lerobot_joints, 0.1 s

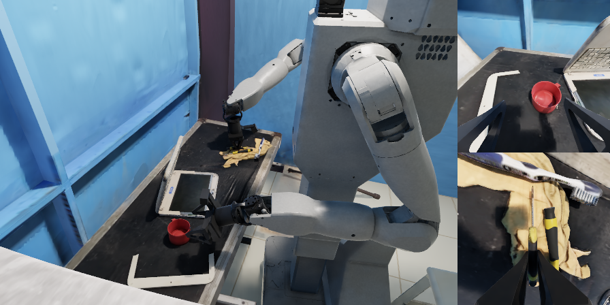R joints -33 -70 69 113 48 53 63, 360 -314 33, -15 -1 -99, -19 98 1, 14. L joints -32 3 3 -125 5 27 0, 436 251 110, 92 1 -40, 2 -100 0, 89. Camera 234 882 824, 11 -82 -56, -99 -14 0
{"right_j1.pos": -33.0, "right_j2.pos": -69.7, "right_j3.pos": 68.8, "right_j4.pos": 113.0, "right_j5.pos": 48.3, "right_j6.pos": 53.4, "right_j7.pos": 62.6, "right_grip.pos": 15, "left_j1.pos": -32.0, "left_j2.pos": 3.1, "left_j3.pos": 2.9, "left_j4.pos": -125.0, "left_j5.pos": 4.5, "left_j6.pos": 26.6, "left_j7.pos": -0.5, "left_grip.pos": 99}

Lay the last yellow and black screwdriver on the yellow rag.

{"right_j1.pos": -32.8, "right_j2.pos": -69.7, "right_j3.pos": 68.8, "right_j4.pos": 112.5, "right_j5.pos": 49.7, "right_j6.pos": 53.7, "right_j7.pos": 61.7, "right_grip.pos": 0, "left_j1.pos": -32.0, "left_j2.pos": 3.1, "left_j3.pos": 2.9, "left_j4.pos": -125.0, "left_j5.pos": 4.5, "left_j6.pos": 26.6, "left_j7.pos": -0.5, "left_grip.pos": 99}
